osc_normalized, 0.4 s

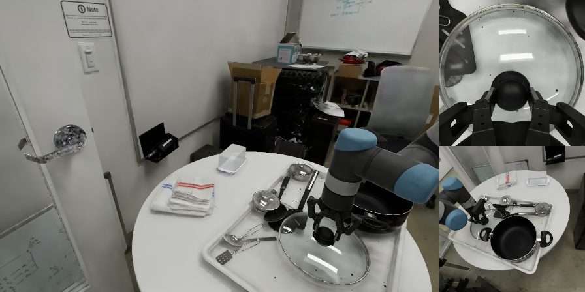R 544 43 86, 0 0 -100, -99 -12 0, 42. Camera 432 600 604, 61 -64 -47, -71 -70 2

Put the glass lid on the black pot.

[0.029, 0.114, 0.083, 0.000, 0.000, 0.000, 0.96]
